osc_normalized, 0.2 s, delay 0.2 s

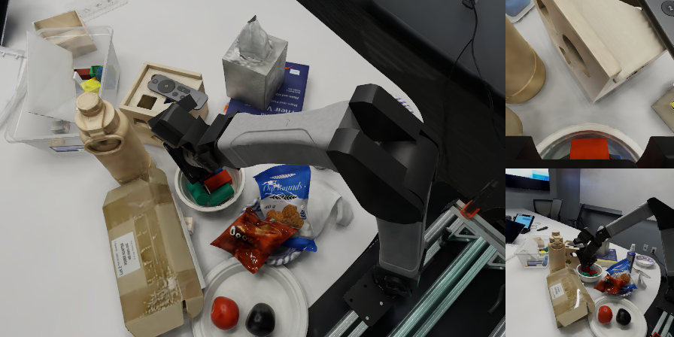R 422 146 53, 56 -3 -83, 0 -100 4, 38. Camera 102 268 701, 34 -29 -89, -64 -77 0

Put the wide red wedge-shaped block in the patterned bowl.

[-0.015, -0.023, 0.164, -0.003, 0.001, -0.013, 0.25]
